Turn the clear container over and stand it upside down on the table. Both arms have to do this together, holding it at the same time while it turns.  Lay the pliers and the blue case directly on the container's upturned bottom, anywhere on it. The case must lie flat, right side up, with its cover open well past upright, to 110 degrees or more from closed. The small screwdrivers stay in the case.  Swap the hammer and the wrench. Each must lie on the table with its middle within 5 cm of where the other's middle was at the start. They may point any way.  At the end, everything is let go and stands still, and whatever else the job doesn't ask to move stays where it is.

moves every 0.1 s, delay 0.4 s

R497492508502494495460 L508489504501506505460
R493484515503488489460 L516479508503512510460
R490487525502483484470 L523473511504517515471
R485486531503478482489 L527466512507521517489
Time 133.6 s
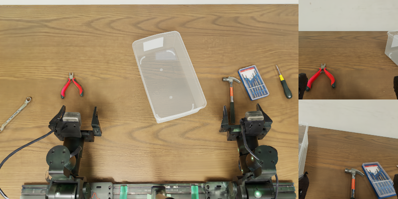C571 R571685305501514599599485501094 L448687304505517598600500495094

R484493534505476481495 L529466513509522518495
R483502533505475481500 L529469513509522519500
R482514526505476480500 L529471514510522519500
R481516519507476480500 L528471515511523519500
R481515512509477481500 L528472515512523518500
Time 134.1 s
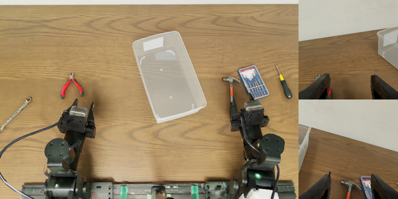C571 R571681314491510599595472511044 L453683308517516597597513481045

R481513507510477481500 L527474515513522518500
R482510508511478482500 L526476516515522517500
R483506510513478482500 L525478516515522517500
R485503514515479482500 L524482516515522517500
R487502516515479482500 L523483515517522517500
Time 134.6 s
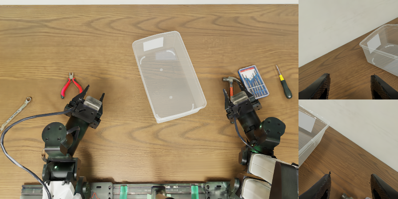C571 R566689323467508594581451533044 L461676315538514592584535460045

R488502518516480483500 L522484515519521516500
R488501518517480483500 L521488515518521515500
R488503518517481484500 L519494514518521514500
R489502517518481484500 L517496514519521514500
R489504517519481485500 L516501512520521514500
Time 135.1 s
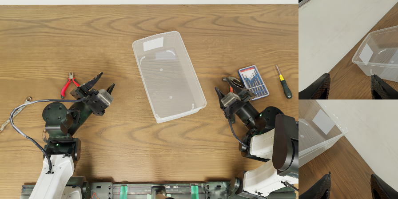C571 R560693329445505583559431543044 L469673323557511581563557448045

R488504516519480486500 L516503511520521513500
R487506516519480487500 L514507509520520512500
R486504516520480487500 L513510508521520511500
R487506515519481488500 L511515506521520511500
R485506514520480489500 L510519504521520510500
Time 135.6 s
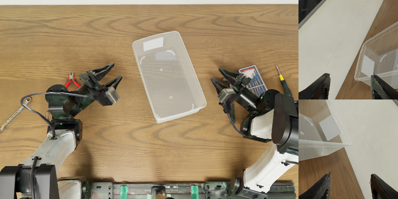C571 R557694338428501569535414537044 L476674331574507567539577449045

R485507514520480489500 L509521502522520509500
R486508514520480490500 L507524500521520509500
R488506511518483491500 L505527498520518508500
R490506506513487493500 L504524496520517506500
R492504503511490495500 L503521495516514505500
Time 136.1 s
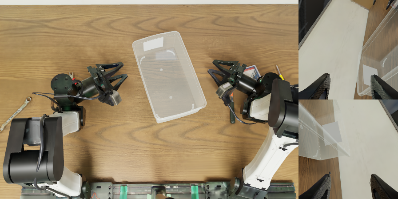C571 R554696347414498552515403521044 L481681336587504550517592464045

R494502501509493496500 L501519495512512504500
R496502501505495498500 L500513496512510503500
R497502500504497499500 L499511498510508502500
R497500501503497499500 L499511498507507502500
R497501501 L498510499506506501500
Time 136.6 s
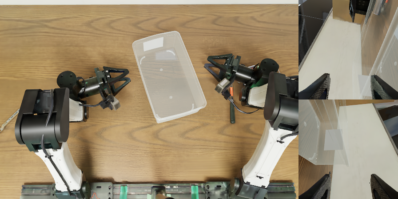C571 R550698352407498537504400506044 L484691335594503533504598482045

R497501502 L498509500506506501500
R498500501 L498511500504505501500
L498509500504504501500
R499502500 L498505501504503501500
L497503501503502501500
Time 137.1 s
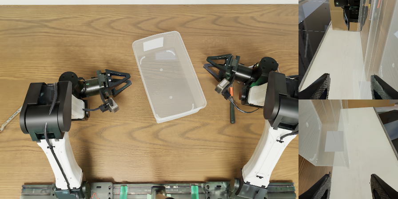C571 R550698351406499535503400504044 L485694334597502525500600494045

L497502502
L497502502
L497500502
L498501502
L499502501
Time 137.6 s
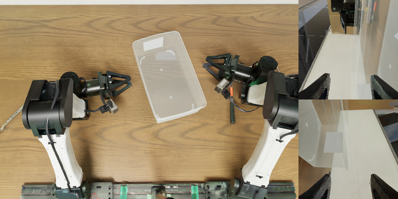C571 R549698352406499533502400502044 L485697334598502522499600497045

L500502500
hold
hold
hold
R492504497500496500500 L508507503499504500500
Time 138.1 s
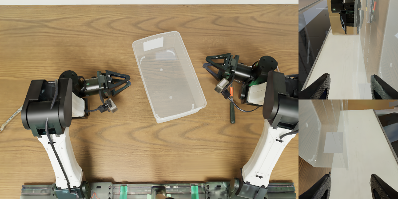C571 R549698352406499533502400502044 L484696334598502521498600499045

R484507495500493500500 L515513505499508500500
R480509493500491500500 L519515504500509500500
R482508492501492500500 L521513500500510500500
R487505493501493500500 L519509499500509500500
R492503495501495500500 L514505499500506500500
R493500496501497500500 L512502498500504500500
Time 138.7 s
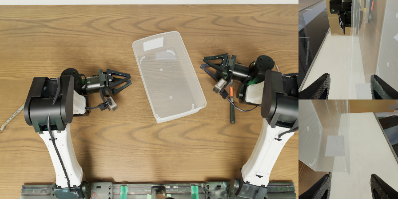C571 R546700351404499529502400503044 L485700336598502518498600498045

R493499497 L513500498
R493499496 L514500499
R492499496 L514500501
R493500496 L513500502
R493500496 L512500503
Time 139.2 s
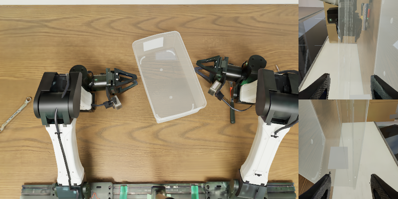C571 R541702349403498522502400503044 L490703337599502510498600498045

R496501497 L510500502
R499501497 L507500502
R500501497 L506500502
R500501497 L505500502
R499501497 L505500502
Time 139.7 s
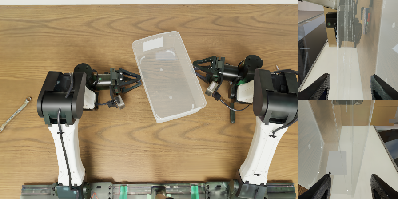C571 R538701349402498520502400501044 L494703337600502507498600498045

R500500498 L505500502
L504500501
R499498499 L503500501
R499498499 L502500501
R499498499 L502500501
